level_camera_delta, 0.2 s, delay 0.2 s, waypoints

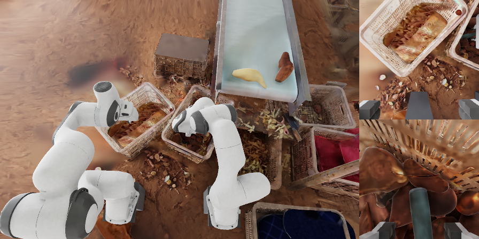R 66 1358 649, -13 99 3, 2 -3 100, 49. L -300 902 461, -1 100 -3, 100 1 -4, 78. Camera 1535, 1 89 46, 100 -1 0

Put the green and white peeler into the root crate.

R510380480496499499501
